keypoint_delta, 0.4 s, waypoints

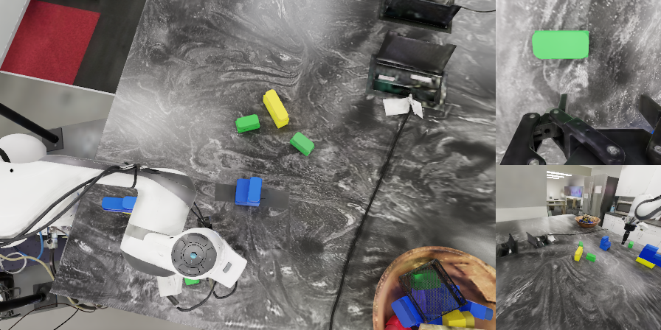R -92 920 2, -2 100 3, -18 -4 98, 88. Camera 961, 0 97 23, 100 0 0

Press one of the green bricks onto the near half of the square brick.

R496493499507496487502504496
